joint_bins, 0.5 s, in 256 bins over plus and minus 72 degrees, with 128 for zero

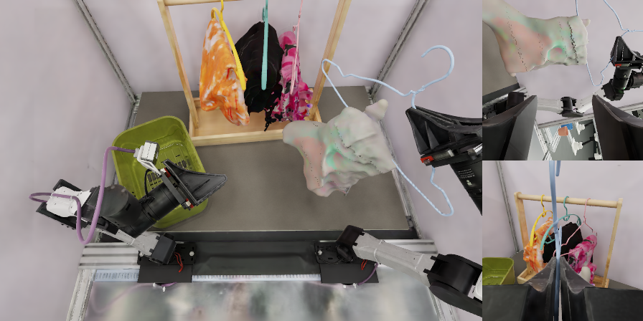R joints 48 42 109 -44 17 -6, 118 -275 610, 82 45 35, 50 -87 -4, 4. L joints -109 41 70 -25 -59 -64, 65 79 473, 64 -77 4, -30 -21 93, 64. Camera -175 11 973, 49 3 -87, 0 -100 -4

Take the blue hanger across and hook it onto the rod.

146 141 119 152 126 129 0 115 131 126 153 118 145 191
